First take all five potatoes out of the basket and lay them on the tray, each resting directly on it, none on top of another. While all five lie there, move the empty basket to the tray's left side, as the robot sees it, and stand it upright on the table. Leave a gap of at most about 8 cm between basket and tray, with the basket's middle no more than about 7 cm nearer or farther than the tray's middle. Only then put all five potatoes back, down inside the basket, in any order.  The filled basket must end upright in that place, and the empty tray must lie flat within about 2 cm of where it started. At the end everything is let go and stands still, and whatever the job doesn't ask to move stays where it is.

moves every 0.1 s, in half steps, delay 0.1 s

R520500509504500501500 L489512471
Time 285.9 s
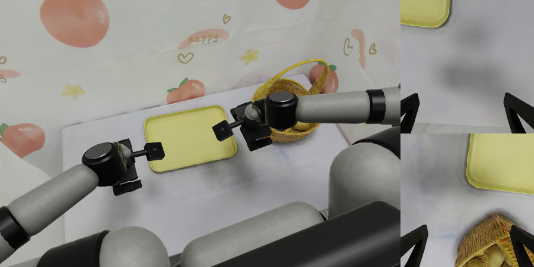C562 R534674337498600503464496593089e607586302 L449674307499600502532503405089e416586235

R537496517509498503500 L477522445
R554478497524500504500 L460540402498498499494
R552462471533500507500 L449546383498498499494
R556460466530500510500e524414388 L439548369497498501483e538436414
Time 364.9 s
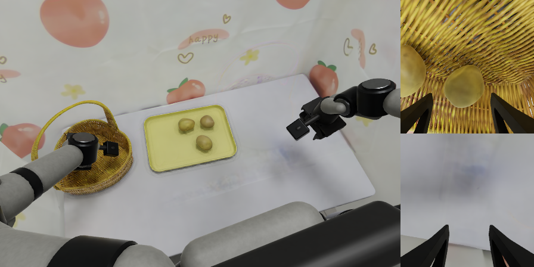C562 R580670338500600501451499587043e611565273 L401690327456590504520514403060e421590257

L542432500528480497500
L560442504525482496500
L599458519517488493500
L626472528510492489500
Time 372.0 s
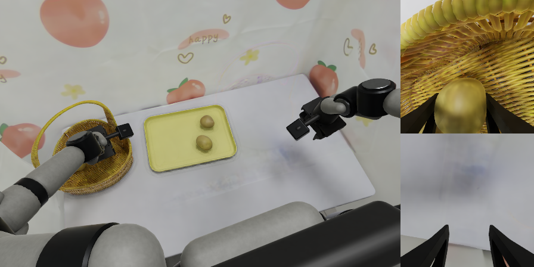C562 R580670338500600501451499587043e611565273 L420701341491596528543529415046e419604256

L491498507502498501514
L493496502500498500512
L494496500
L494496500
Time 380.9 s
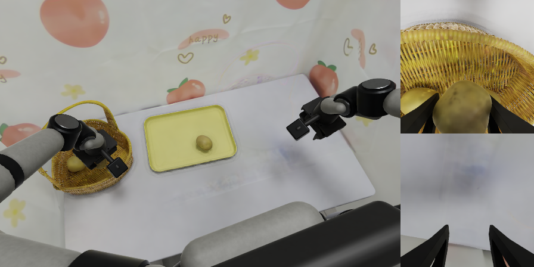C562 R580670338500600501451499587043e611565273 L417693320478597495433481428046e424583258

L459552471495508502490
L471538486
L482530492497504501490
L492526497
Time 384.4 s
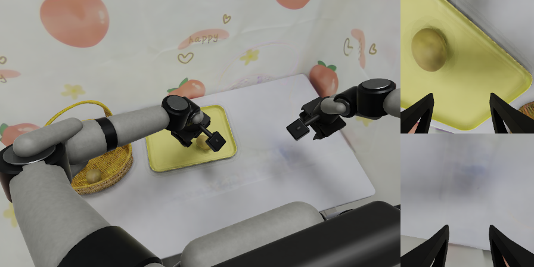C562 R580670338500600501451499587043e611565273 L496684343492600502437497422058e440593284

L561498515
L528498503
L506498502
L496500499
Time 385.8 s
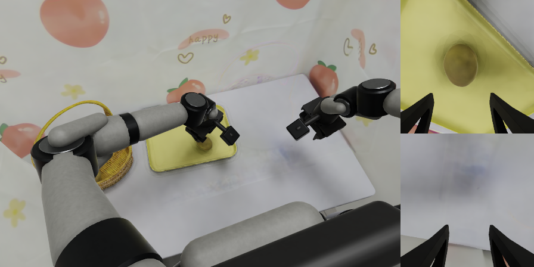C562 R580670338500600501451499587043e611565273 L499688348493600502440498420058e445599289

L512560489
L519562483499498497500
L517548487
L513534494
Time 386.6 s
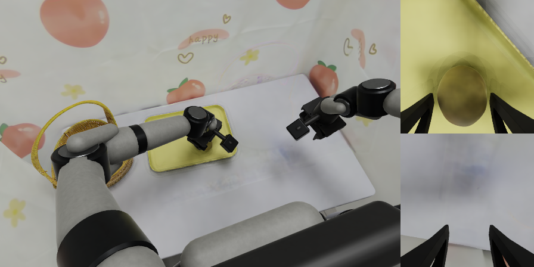C562 R580670338500600501451499587043e611565273 L502703346495600502443499418058e447608289

L506516496501500498471
L505508498501502498471
L503504499502502501483
L503502499502502501484
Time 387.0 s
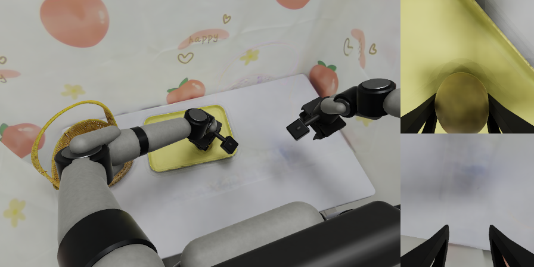C562 R580670338500600501451499587043e611565273 L502703346495600503443500418047e446607289

L503502499500502500484
L503502499
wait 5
L499488497
L497472497
L482456492501500498490
L458446492
L418444487502494501490
L395440481504492499490
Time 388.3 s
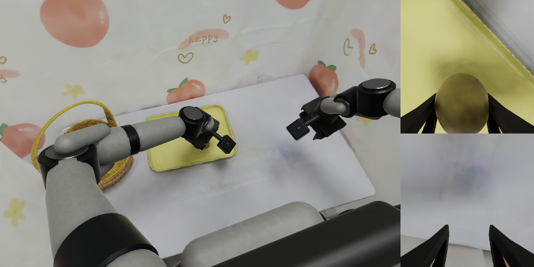C562 R580670338500600501451499587043e611565273 L495695344495600504443501418047e441601284

L377438477504492499490
L369442474503492499490
L367446473503494499490
L368448471503492497490
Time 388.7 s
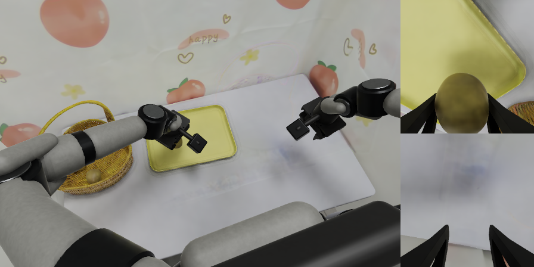C562 R580670338500600501451499587043e611565273 L467684338496600507446504416047e428588269

L366454471503492497490
L365460468503490497490
L372476473503490499490
L374486478501488498490
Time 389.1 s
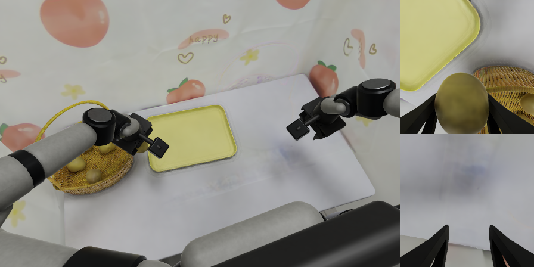C562 R580670338500600501451499587043e611565273 L445679332497600508450505414047e423582257

L405510482497488497490
L427530485495488496490
L462564483490490492490
L482578490490490492490
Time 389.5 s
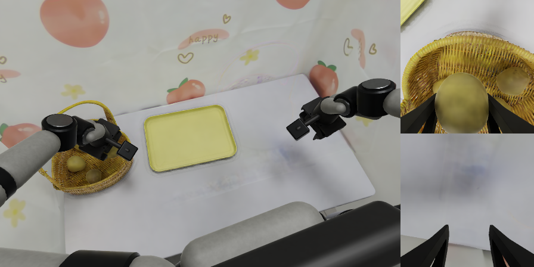C562 R580670338500600501451499587043e611565273 L427685329497600505458503409047e421584254

L503572499492494493490
L512560502493498496490
L508542507
L506530508e497532508
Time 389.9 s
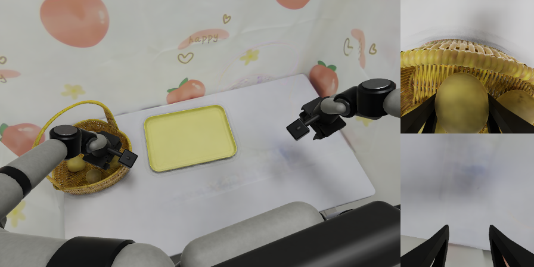C562 R580670338500600501451499587043e611565273 L427699327499600499461498408047e421592258

L504520508e497524503
L502516501
L503510499499498497514
L501502503499498497514
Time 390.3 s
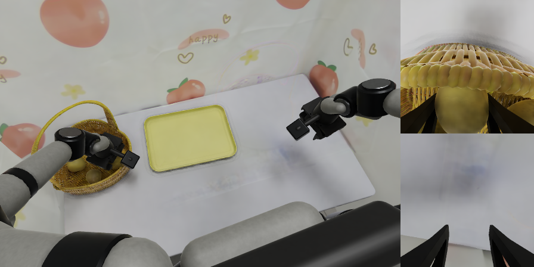C562 R580670338500600501451499587043e611565273 L428702328500600499461499408048e421595259

L503498503499500497512
L501498503
L503496503
L503496503
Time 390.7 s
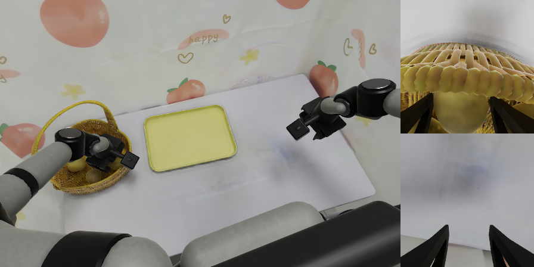C562 R580670338500600501451499587043e611565273 L427702328500600499461499408059e421596259

L504498501
hold
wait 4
L500486500
L500470500
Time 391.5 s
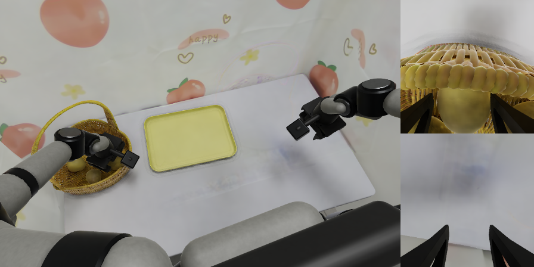C562 R580670338500600501451499587043e611565273 L428702328501600499461499408059e421595259

L502452501501500503500
L497436501
L502422494502500505500
L506418483500500506500
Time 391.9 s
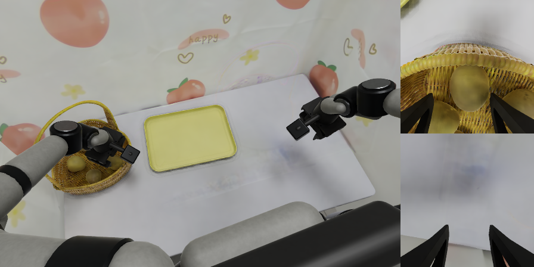C562 R580670338500600501451499587043e611565273 L431690329501600500460500408059e421588255

L518422466
L525428453
L542446421
L553458402500496500500
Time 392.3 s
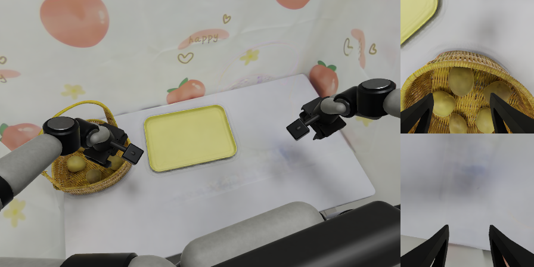C562 R580670338500600501451499587043e611565273 L438677319499600499459499409059e421578245

L553458406
L541454423503494499500
L525454453504494501500
L515462469
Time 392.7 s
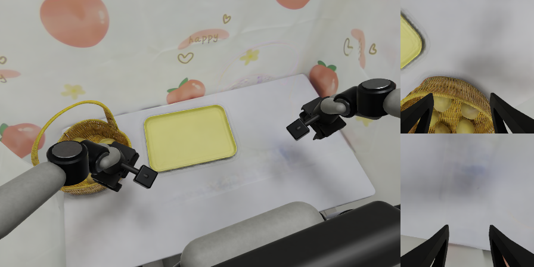C562 R580670338500600501451499587043e611565273 L449668303501600500460500409059e423570232

L503480486
L499494491
L496500494
L496502494
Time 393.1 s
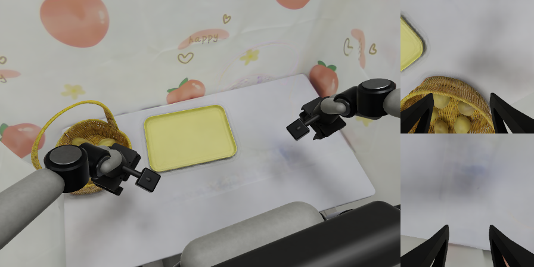C562 R580670338500600501451499587043e611565273 L450666302501600500460500408059e424568229

L498502495
L498502495
hold
hold
hold
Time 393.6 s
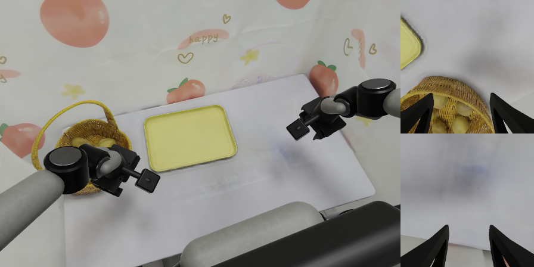C562 R580670338500600501451499587043e611565273 L449666301500600500461500408059e424568228

hold
hold
hold
hold
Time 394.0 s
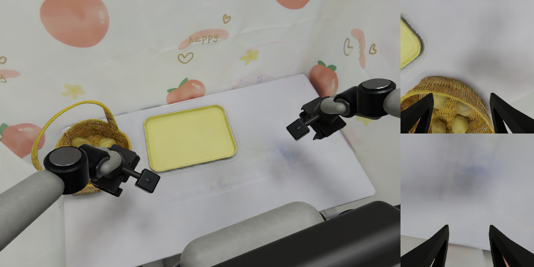C562 R580670338500600501451499587043e611565273 L449666301500600500461500408059e424568228

hold
hold
hold
hold
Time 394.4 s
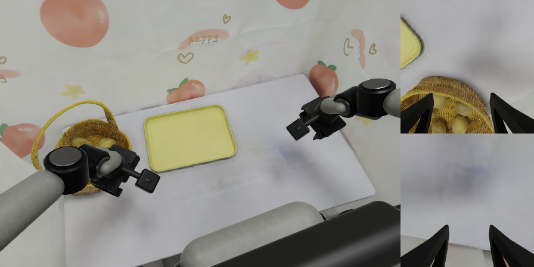C562 R580670338500600501451499587043e611565273 L449666301500600500461500408059e424568228

hold
hold
hold
hold
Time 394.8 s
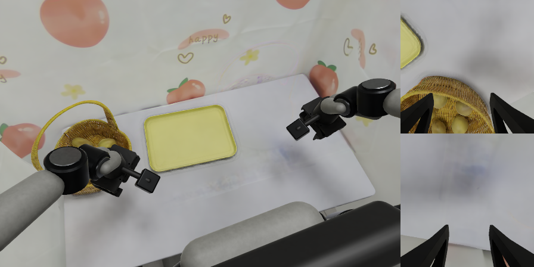C562 R580670338500600501451499587043e611565273 L449666301500600500461500408059e424568228

done
